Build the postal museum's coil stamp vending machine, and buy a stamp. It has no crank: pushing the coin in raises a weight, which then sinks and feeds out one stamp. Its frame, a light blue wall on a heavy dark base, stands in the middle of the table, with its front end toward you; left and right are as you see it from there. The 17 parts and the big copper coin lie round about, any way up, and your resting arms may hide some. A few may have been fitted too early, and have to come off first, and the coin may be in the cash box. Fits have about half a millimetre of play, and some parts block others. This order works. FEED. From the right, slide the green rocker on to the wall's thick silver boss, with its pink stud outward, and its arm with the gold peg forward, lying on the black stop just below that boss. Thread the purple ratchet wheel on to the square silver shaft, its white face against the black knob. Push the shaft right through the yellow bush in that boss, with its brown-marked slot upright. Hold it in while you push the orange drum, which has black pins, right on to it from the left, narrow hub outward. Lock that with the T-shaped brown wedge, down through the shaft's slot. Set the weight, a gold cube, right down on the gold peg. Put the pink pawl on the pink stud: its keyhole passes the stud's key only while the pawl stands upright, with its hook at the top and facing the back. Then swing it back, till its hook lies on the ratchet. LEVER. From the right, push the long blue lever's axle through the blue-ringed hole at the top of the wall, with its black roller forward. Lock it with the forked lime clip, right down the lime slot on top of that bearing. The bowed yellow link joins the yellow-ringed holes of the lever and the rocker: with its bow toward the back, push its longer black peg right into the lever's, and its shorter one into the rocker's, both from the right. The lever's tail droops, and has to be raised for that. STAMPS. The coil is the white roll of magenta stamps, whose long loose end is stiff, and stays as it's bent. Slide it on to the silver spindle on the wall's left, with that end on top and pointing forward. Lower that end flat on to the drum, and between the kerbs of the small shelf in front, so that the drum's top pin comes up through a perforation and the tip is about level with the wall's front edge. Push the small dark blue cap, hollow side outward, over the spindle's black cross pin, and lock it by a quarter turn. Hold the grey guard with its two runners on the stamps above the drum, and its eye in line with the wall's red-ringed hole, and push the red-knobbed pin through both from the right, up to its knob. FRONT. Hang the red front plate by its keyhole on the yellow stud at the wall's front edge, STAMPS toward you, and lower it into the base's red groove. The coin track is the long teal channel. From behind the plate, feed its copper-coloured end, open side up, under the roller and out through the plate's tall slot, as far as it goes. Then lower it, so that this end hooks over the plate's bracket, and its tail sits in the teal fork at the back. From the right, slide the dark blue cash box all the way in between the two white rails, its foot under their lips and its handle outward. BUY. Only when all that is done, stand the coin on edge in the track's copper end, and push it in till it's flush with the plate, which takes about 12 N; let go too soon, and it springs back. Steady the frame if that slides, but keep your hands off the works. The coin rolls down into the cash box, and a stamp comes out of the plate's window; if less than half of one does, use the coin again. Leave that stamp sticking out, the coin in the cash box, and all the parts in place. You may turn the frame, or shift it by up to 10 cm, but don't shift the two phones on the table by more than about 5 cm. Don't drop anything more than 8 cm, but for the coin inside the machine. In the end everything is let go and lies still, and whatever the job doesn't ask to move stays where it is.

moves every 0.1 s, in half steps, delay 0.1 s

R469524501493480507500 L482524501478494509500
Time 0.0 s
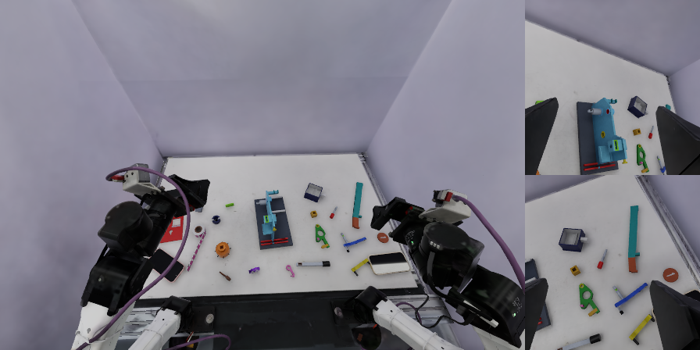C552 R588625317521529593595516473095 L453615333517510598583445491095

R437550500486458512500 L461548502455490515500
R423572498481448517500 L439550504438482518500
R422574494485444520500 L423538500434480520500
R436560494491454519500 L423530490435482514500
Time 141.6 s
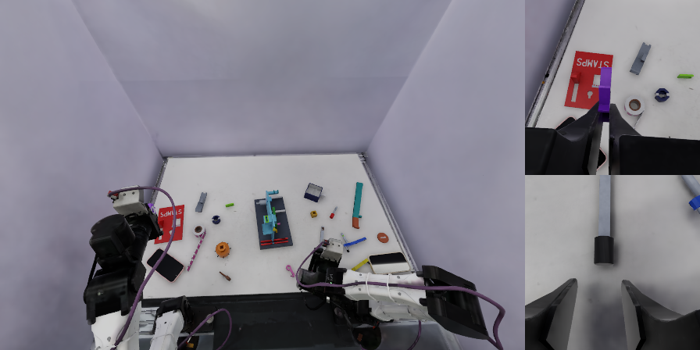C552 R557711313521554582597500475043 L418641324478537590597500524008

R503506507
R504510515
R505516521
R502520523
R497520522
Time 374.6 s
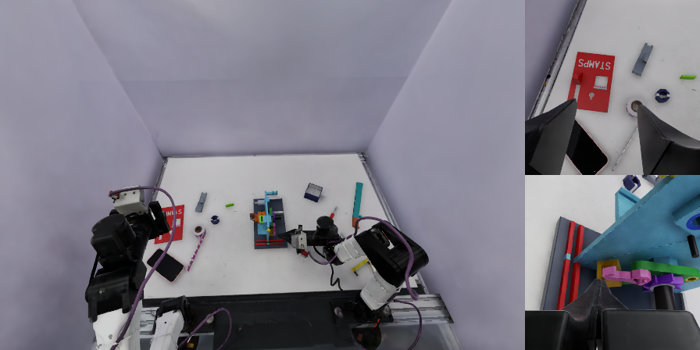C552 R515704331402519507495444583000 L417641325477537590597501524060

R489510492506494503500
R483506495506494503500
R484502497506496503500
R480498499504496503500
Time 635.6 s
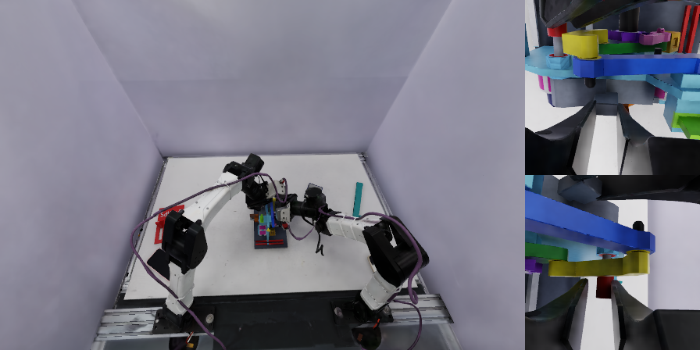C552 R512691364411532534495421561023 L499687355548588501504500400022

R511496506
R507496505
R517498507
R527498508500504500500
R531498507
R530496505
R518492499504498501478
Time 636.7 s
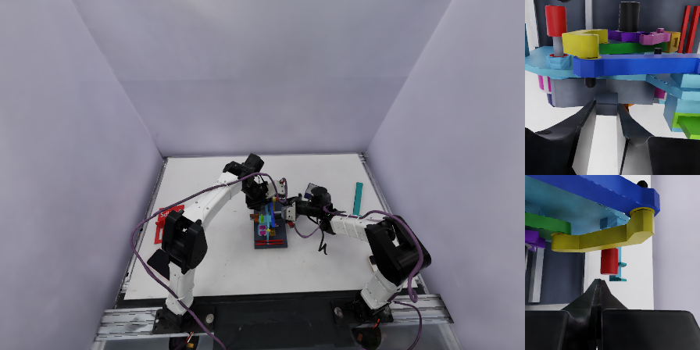C552 R517693365411532533496422563000 L499687355548588501504499400022

R500486500511488506500
R502486502513488506500
R501488504513488506500
R502494502513488506500
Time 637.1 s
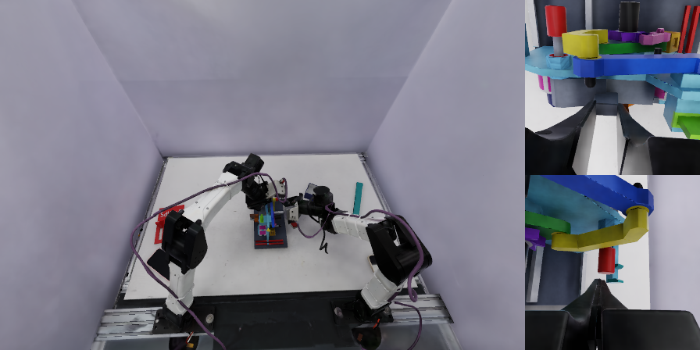C552 R518691365409529530495421561000 L499687355548588501504499400022

R500498502511486506500
R500496502511486506500
R502496502511486506500
R501492504511488506500
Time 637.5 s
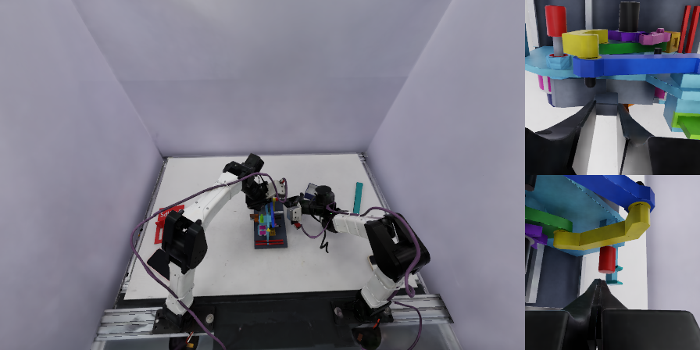C552 R518692364407526525494420560000 L499687355548588501504499400022

R501492506513488506500
R499490506513488506500
R499490506513486506500
R499488508513486506500
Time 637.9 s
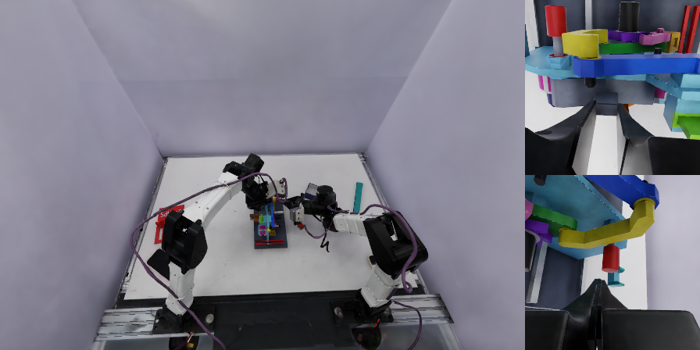C552 R519692364405523521493419559000 L499687355548588501504499400022

R499486508515486506500
R498484512515488506500
R498482512517488507500
R498482514517488507500
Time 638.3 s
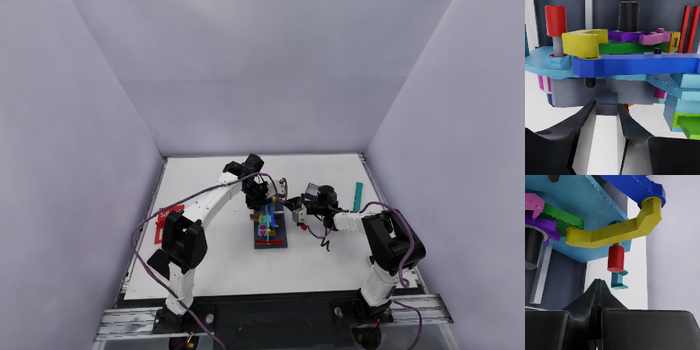C552 R519693363403521516492419558000 L499687355548588501504499400022

R498482514517486509500
R492482511515488506500
R487482508513488506500
R487482508514492504500
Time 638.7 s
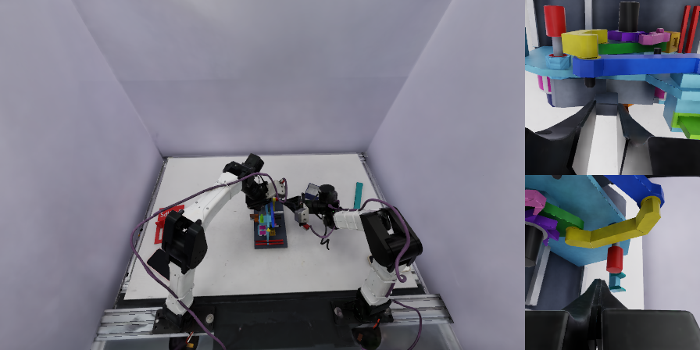C552 R519693363402517511492417555000 L499687355548588501504499400022

R489484508512494504500
R491488509512496502500
R491488509510496502500
R492490509510498502500
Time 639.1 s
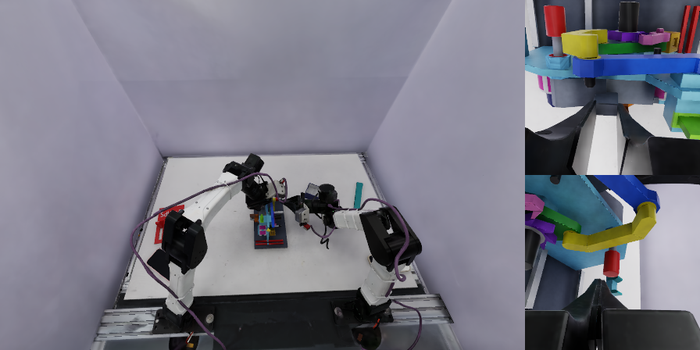C552 R518692363402516510492416554000 L499687355548588501504499400022

R492490509510498502500
R494492509508498501500
R497494508
R497496504
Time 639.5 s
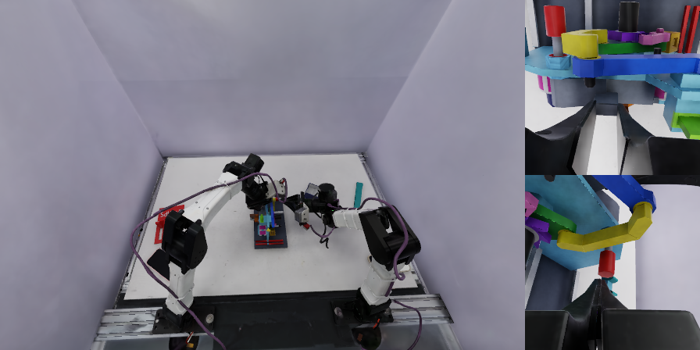C552 R518691364402515510492415551000 L499687355548588501504499400022

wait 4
R496502499
R492502499
R488502498
R484502499
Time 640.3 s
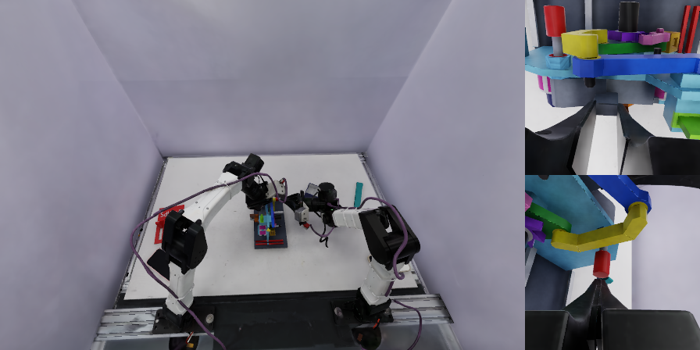C552 R518690365402515509492414550000 L499687355548588501504499400022

R480500499
R480500499
R481500503
R481498505
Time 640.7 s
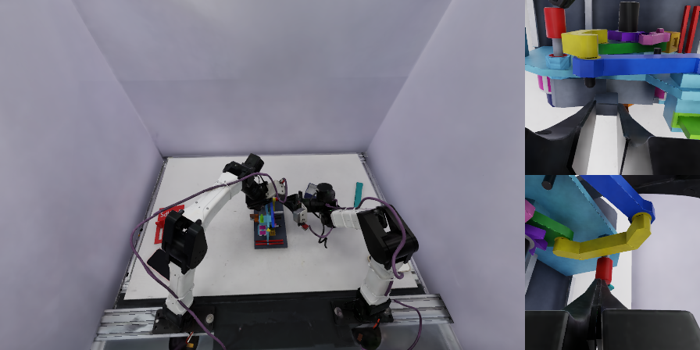C552 R516690364401515508491413549000 L499687355548588501504499400022

R479500505
R479500505
R479500505
R479498505
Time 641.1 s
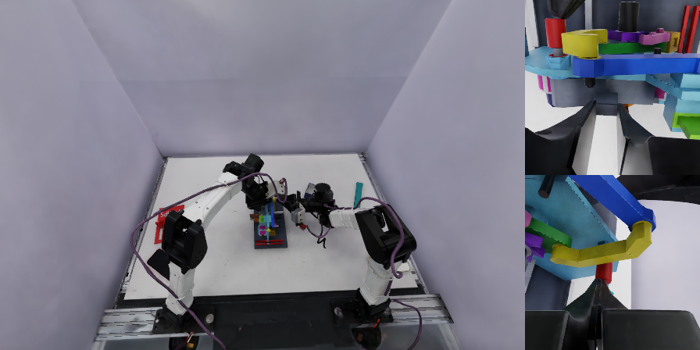C552 R514691364401515508491413549000 L499687355548588501504499400022

R483498505
R487498504
R491498505
R491498505
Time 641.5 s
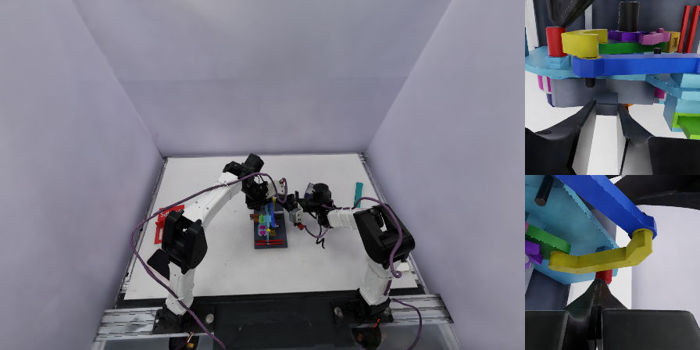C552 R512691364401515508491413549000 L499687355548588501504499400022

R491498505
R491498505
R493498503
R494498501
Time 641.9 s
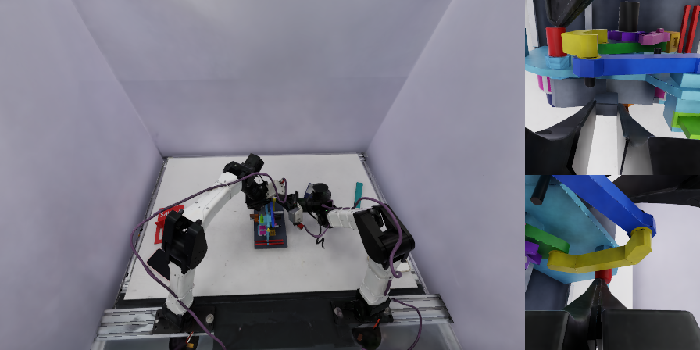C552 R512691364402515509492414550000 L499687355548588501504499400022

R494496499
R494496499
R494496497
R494496497
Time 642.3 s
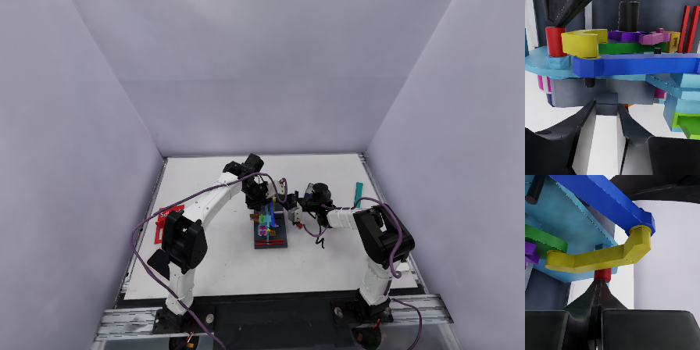C552 R512691365402515510492415551000 L499687355548588501504499400022

R494496497
R498498500 L502500498
R504500501502500500500 L502500498
R504500501 L502500498500500500524
R506502501500502500500 L502500498500502500524
R508502501 L502500498500502500521
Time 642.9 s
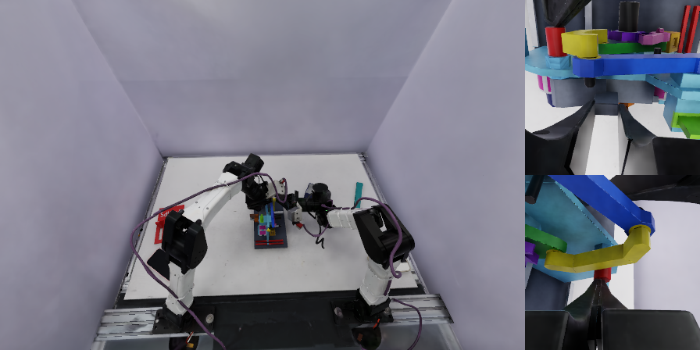C552 R512691365402516511492415551000 L499687355548588501504499400033

R508502501
R512504498498498500500 L494492497498500502500
R519504495 L487486494
R531506495 L481474495
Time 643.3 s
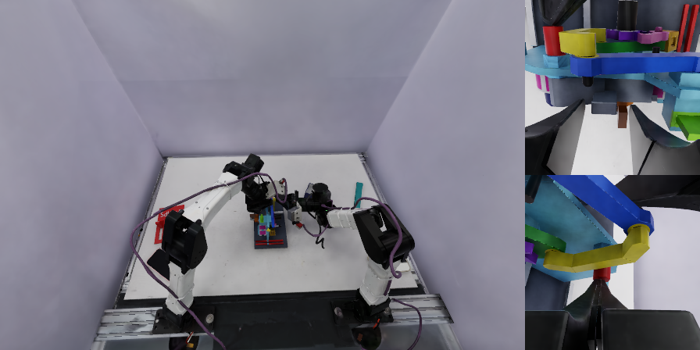C552 R512691365402516511492415551000 L499688354547588500504498400044

R545506495 L478460500
R557504497 L477442506
R567504499500500500500 L475426516509500495500
R557502497 L481436517509500495500
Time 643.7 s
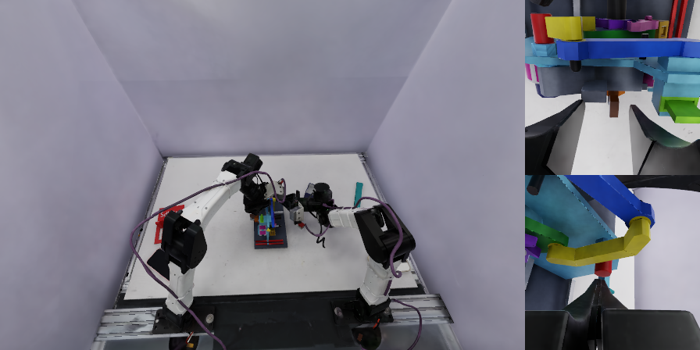C552 R515691366402515510492415552000 L496685353546589498504496400044

R540498492 L486458510507500497500
R525498484 L491474503
R523498483 L495480503
R523498483 L497480508507502497500
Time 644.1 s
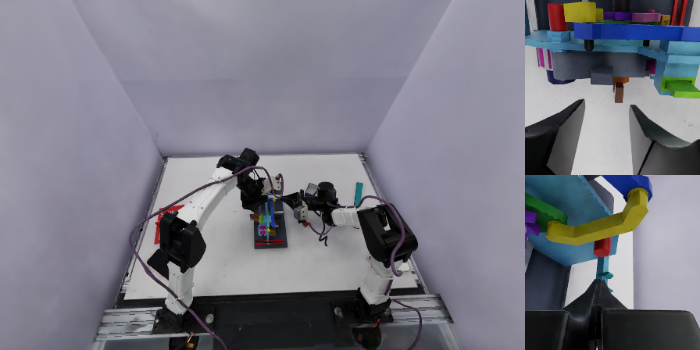C552 R518691367402515511493415551000 L495681354546589499504496400044

R523498485 L499478508507502495500
R520498487 L498480510507500495500
R515498494 L499480508507500497500
R507502497 L499484506
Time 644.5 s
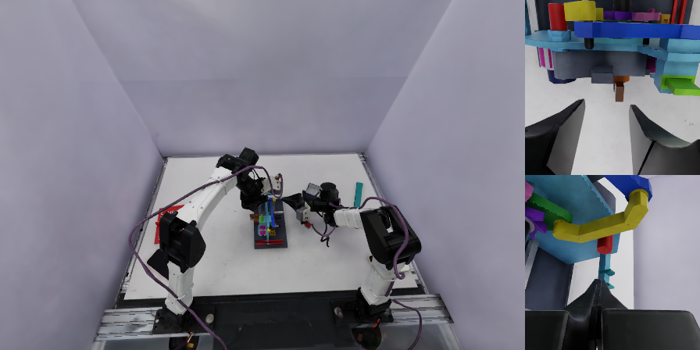C552 R520691365402515511492414551000 L494680354547588499503497400044

R502504498 L501488504
L500496500
hold
hold
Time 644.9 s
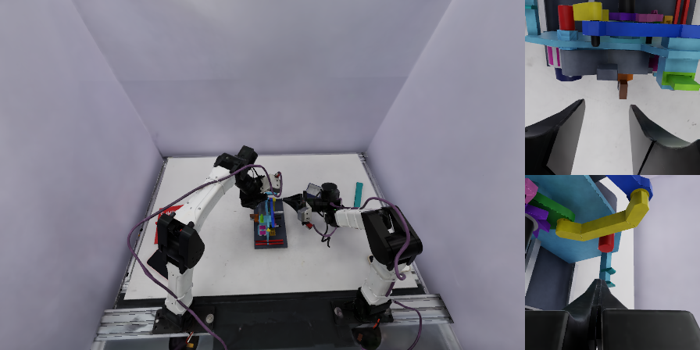C552 R521691365402515510492415551000 L494678355548588501503499400044

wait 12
R523496518481520495500 L482490513500492498500
R545492534459538491500 L466478525503484496500
R578466547445560491500 L426482547507468495500
R599440552438574494500 L395484564509452491500
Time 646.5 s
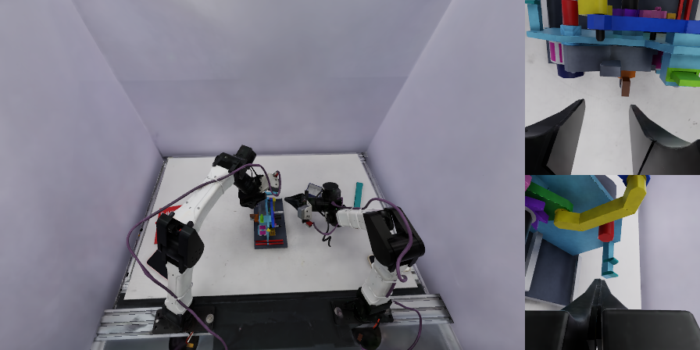C552 R524691367403519517495419559000 L492678356548588503506500400044

R614418547439584500500 L360496567512438490500
R622414538439588504500 L343506570512428490500
R626418520440592511500 L336518561514424490500
R631422505441592515500 L335522557516424490500
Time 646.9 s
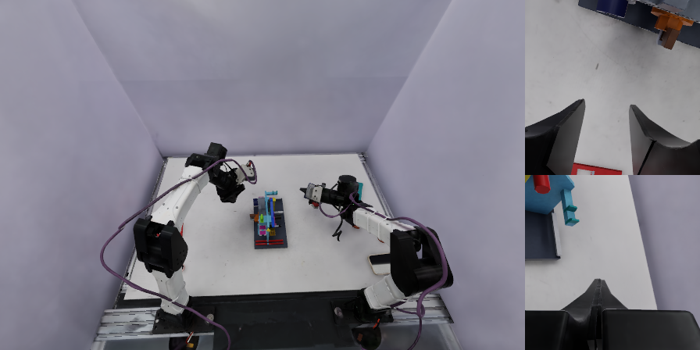C552 R540678373415526546520435574000 L469678363548586519535501406044

R632426483444594521500 L332526540518422491500
R635426469448596524500 L329524531519422493500
R634426451453598529500 L325526517521420493496
R631428438458598532500 L325526506523420494500
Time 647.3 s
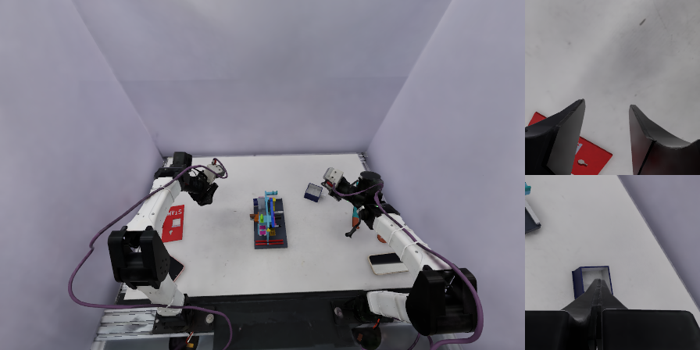C552 R559665370438534571556455570000 L442684364540583538568501427044

R628434419464598535500 L328530489523418494500
R624438407468600537500 L329532479525418494500
R617444391476600539500 L336534464527416496500
R612444382482600540500 L337534454527416498500
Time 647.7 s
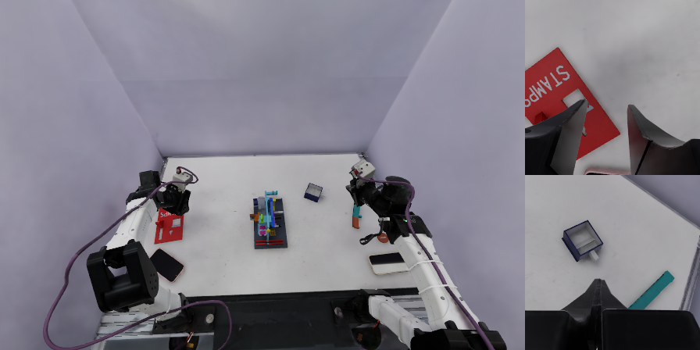C552 R578654358469538587587475542000 L416691357524580556591501460041

R600452380488592539500 L353538442527420498500
R589454385494586536500 L366538438524424500500
R570460406500568528500 L395536449522438502500
R553464423505554521500 L415530462518448503500
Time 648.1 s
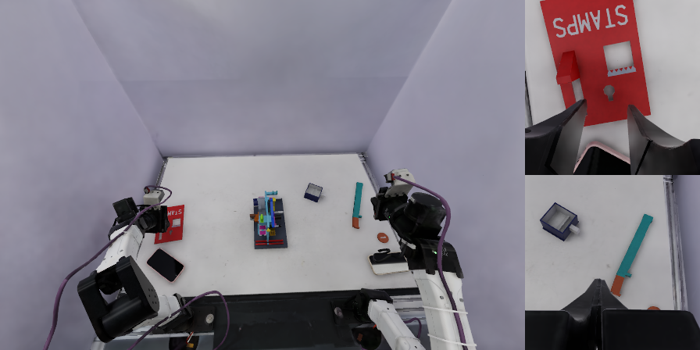C552 R591646340500539592600492504000 L397700343502575566600500498041

R536474455504536513500 L443528499514468504500
R522480477503524509500 L464532525510480504500
R515486496501514504500 L475522532507490505500
R512484502504510503500 L480522525504492503500
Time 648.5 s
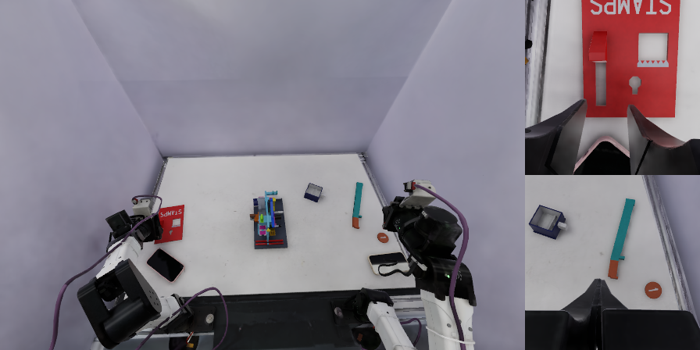C552 R595643331512538592599498488000 L390704339492572569599499513041

R509480506504508501500 L488516514502494502500
R509478506506508499500 L490510513500494502500
R509480506504506499500 L490512511
R505486505 L492514509
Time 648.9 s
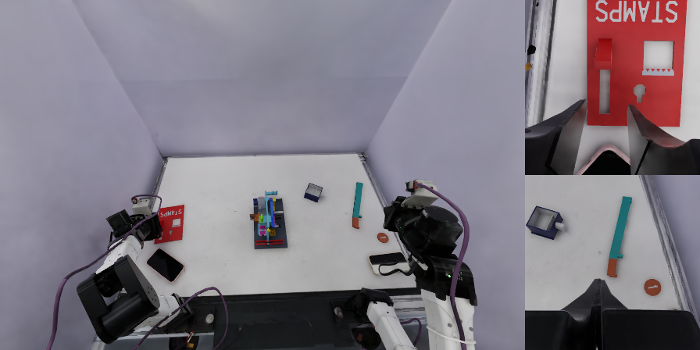C552 R596643331515538591599499484000 L389705341490571569599500514041

R501490504 L492512509
R499494504 L493506507
R498496502 L495500505
L497498504
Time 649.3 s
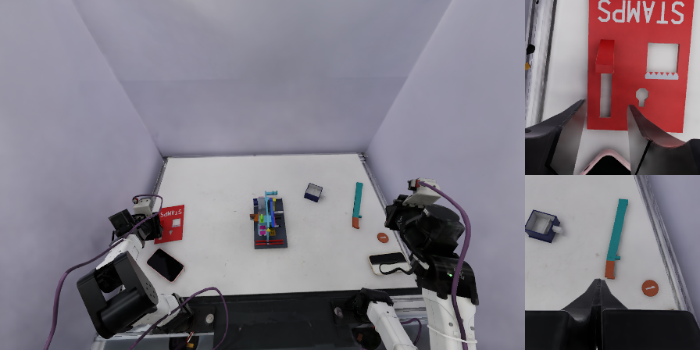C552 R597642331516538591599499483000 L388707341489572568599500516041

R498496502
hold
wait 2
L495510515502500500500
L489518529504500503500
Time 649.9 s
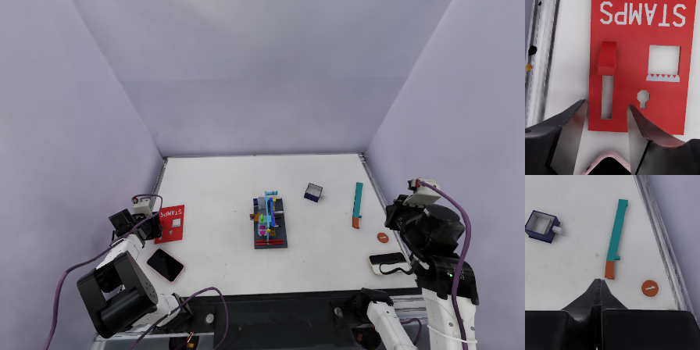C552 R597641331516537591599499483000 L388707342488572569599501516041

L488522539506500503500
L486516538508498503500
L484504536509498506500
L482498534509498506500
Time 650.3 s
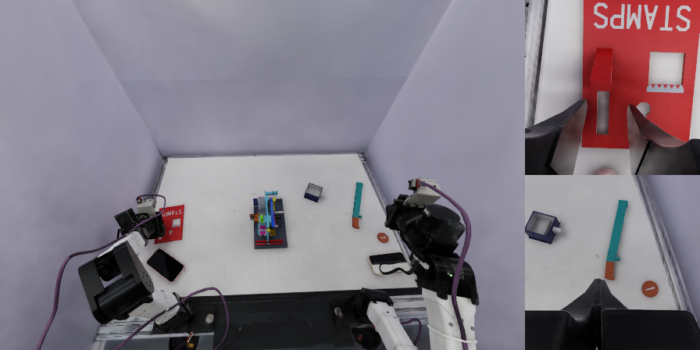C552 R597641331516537591599499483000 L388713345489573568599500516041

L485496528507498505500
L486496526506498503500
L488494524
L488496526
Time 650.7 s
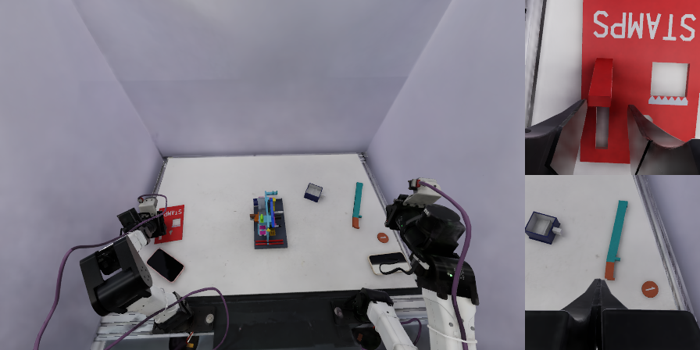C552 R597641332516537591599499483000 L387715347489572569599500516041

L488496522
L489492520
L489488517
L489484517
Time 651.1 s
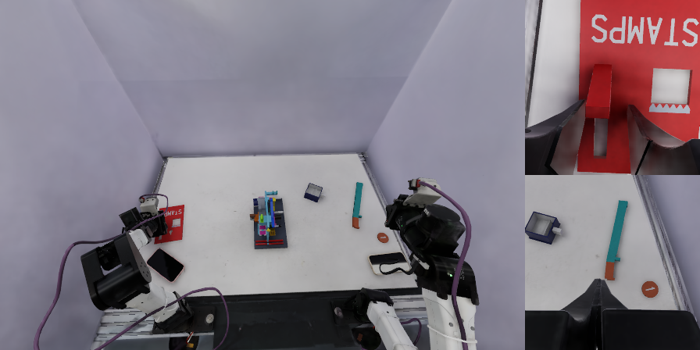C552 R597641332516537591599499483000 L387717349489572568599499517041

L490484515
L490484515
L490486513
L492488511
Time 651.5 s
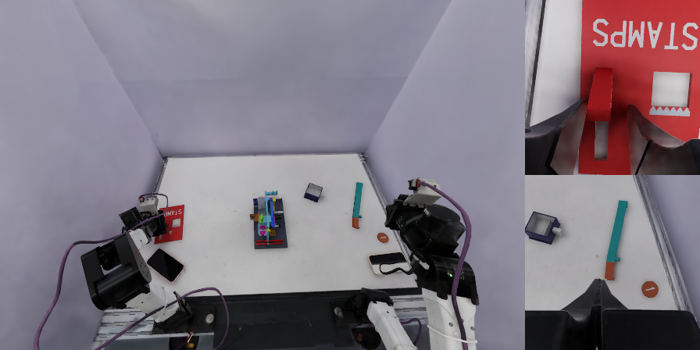C552 R597641332516537591599499483000 L387716349488571569599500517041

L495494505
hold
hold
L500500500498500500466
